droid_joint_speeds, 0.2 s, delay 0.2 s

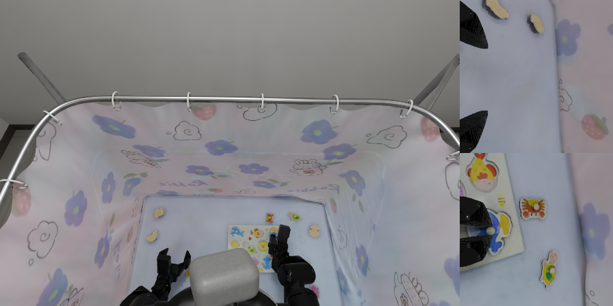R joints 25 -3 -5 -136 -33 69 -31, 324 -254 31, 53 -12 -84, -23 -97 0, 12. L joints 61 37 -1 -143 32 20 26, 251 230 88, 76 -8 -64, -10 -99 0, 88. Camera 77 -24 1343, 49 1 -87, 1 -100 0

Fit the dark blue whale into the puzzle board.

[0.01, -0.09, 0.02, 0.02, -0.14, -0.06, -0.11, 1.00, 0.00, 0.00, 0.00, 0.00, 0.00, 0.00, 0.00, 0.05]
